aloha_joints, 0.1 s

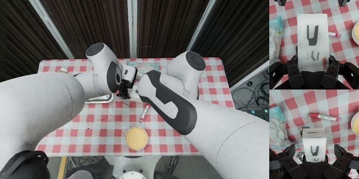R joints 14 0 8 -138 31 144 50, 465 -12 194, 4 34 -94, -99 11 0, 85. L joints -11 6 -3 -138 -33 141 64, 474 85 143, -4 -34 -94, -99 11 0, 56. Camera 182 8 884, 38 7 -92, 15 -99 -1
[-0.194, 0.103, -0.049, -2.401, -0.569, 2.469, 1.112, 0.66, 0.252, 0.000, 0.144, -2.414, 0.535, 2.518, 0.873, 1.00]

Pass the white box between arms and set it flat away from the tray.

[-0.194, 0.115, -0.048, -2.392, -0.569, 2.468, 1.114, 0.19, 0.258, 0.040, 0.152, -2.400, 0.545, 2.540, 0.849, 1.00]
